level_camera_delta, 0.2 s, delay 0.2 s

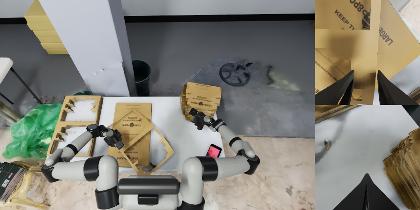R 222 1107 563, -53 77 35, 50 -4 86, 0. L -283 1149 420, 17 97 -18, -73 1 -68, 37. Camera 1260, -1 85 53, 100 1 0

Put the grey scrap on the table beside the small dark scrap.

R497504485500488497500 L501471501499500500487
